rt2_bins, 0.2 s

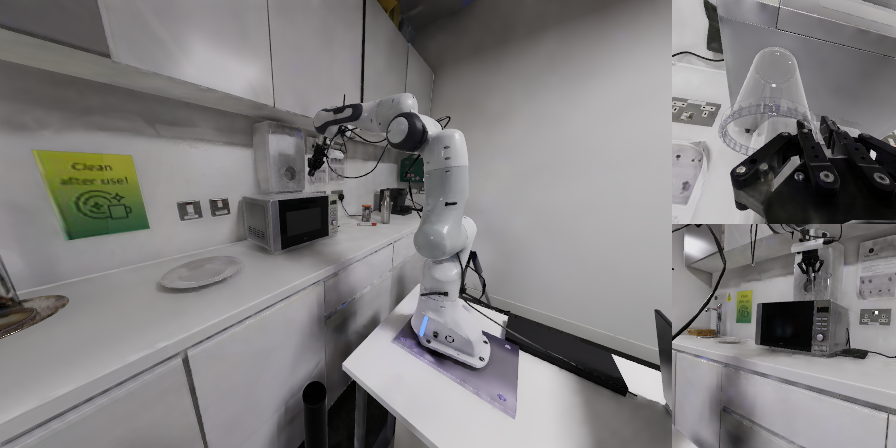R 710 -61 370, 48 12 -87, -23 97 1, 20. Camera -139 627 353, 67 -70 -24, -72 -69 0

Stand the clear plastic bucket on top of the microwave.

0 128 128 128 127 127 127 168
